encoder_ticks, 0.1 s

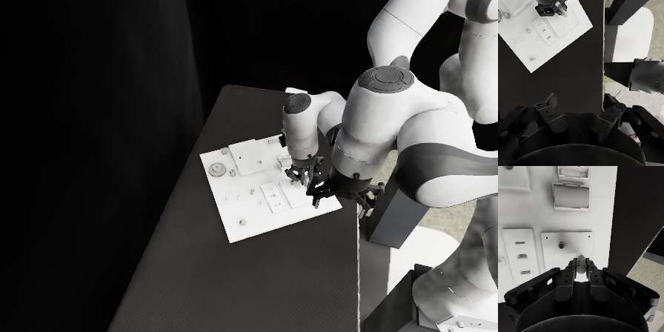R joints 20 17 10 -132 -4 137 43, 407 -11 66, -18 -10 -98, -80 -56 21, 15. L joints 0 -41 1 -154 0 113 45, 329 251 306, 0 -1 -100, -100 -1 0, 85. Camera 407 676 890, 18 -63 -75, -96 -27 0
2270,2238,2167,544,2003,3602,2538,15,2049,1579,2054,300,2044,3330,2559,85

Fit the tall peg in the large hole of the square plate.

2271,2251,2166,545,2000,3612,2541,0,2049,1579,2054,300,2044,3330,2559,85
